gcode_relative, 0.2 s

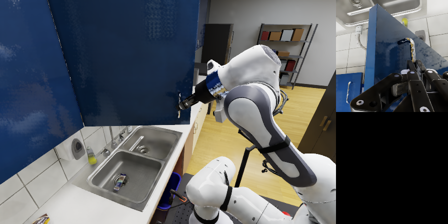R 167 -59 672, 73 -20 -66, 26 96 0, 8. Camera -6 497 969, 33 -81 -48, -93 -37 0

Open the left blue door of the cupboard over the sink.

G91 G1 X0.6 Y-0.3 Z0.0 A-0.1 B0.0 C0.0 S0.3
